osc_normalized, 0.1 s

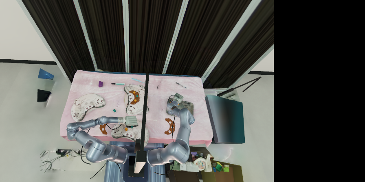R 556 -332 56, 25 42 -87, 86 -52 0, 29, tips -20 94 119, -36 122 139, -40 79 98, -50 82 79, -68 78 74. L 263 50 87, -18 -1 -98, 21 -98 -3, 16, tips -11 95 111, 6 114 138, 15 78 86, 28 81 72, 46 79 68. Camera -146 24 1382, 51 0 -86, 4 -100 3

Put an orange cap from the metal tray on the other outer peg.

[0.004, -0.001, -0.015, 0.000, 0.000, 0.000, 0.34, 0.000, 0.000, 0.000, 0.000, 0.000, 0.000, 0.000, 0.000, 0.000, 0.000, 0.000, 0.000, 0.000, 0.000, 0.000, -0.003, 0.001, -0.023, 0.000, 0.000, 0.000, 0.82, 0.000, 0.000, 0.000, 0.000, 0.000, 0.000, 0.000, 0.000, 0.000, 0.000, 0.000, 0.000, 0.000, 0.000, 0.000]
